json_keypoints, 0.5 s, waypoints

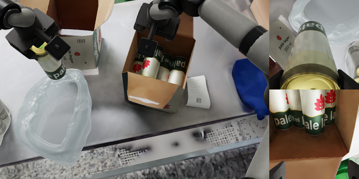R 528 -139 323, 16 -4 -99, 51 86 5, 66. L 497 167 391, 4 -7 -100, -63 77 -8, 56. Camera -8 40 1100, 43 -10 -90, -22 -98 0
{"right": {"points": [507.9, -135.1, 441.1, 505.5, -176.1, 320.5, 549.6, -102.5, 325.1]}, "left": {"points": [492.4, 176.3, 511.0, 473.1, 196.5, 388.3, 521.1, 138.1, 394.6]}}

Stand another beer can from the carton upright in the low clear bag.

{"right": {"points": [507.3, -135.2, 435.8, 511.4, -185.2, 318.6, 552.0, -109.3, 319.2]}, "left": {"points": [503.9, 184.3, 505.3, 484.4, 209.8, 385.2, 523.5, 157.9, 385.4]}}
